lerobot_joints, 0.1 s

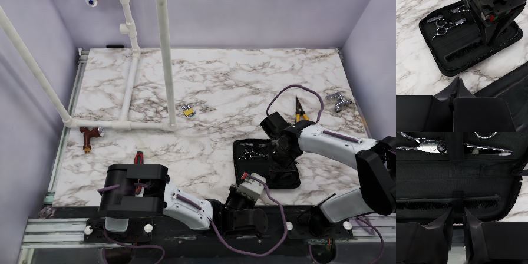R joints 30 83 42 -45 3 31, 167 -195 30, 8 -1 -100, -2 -100 1, 16. L joints -94 104 47 12 -57 -39, 102 -84 66, 80 -45 -39, -49 -87 0, 0. Camera -193 82 942, 50 -2 -86, -2 -100 1
{"right_j1.pos": 29.8, "right_j2.pos": 83.0, "right_j3.pos": 41.8, "right_j4.pos": -44.7, "right_j5.pos": 3.5, "right_j6.pos": 30.7, "right_grip.pos": 18, "left_j1.pos": -94.5, "left_j2.pos": 103.5, "left_j3.pos": 46.9, "left_j4.pos": 11.9, "left_j5.pos": -56.8, "left_j6.pos": -39.4, "left_grip.pos": 0}

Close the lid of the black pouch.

{"right_j1.pos": 26.0, "right_j2.pos": 91.2, "right_j3.pos": 51.6, "right_j4.pos": -55.3, "right_j5.pos": -2.1, "right_j6.pos": 25.8, "right_grip.pos": 0, "left_j1.pos": -94.5, "left_j2.pos": 103.5, "left_j3.pos": 46.9, "left_j4.pos": 11.9, "left_j5.pos": -56.8, "left_j6.pos": -39.4, "left_grip.pos": 0}
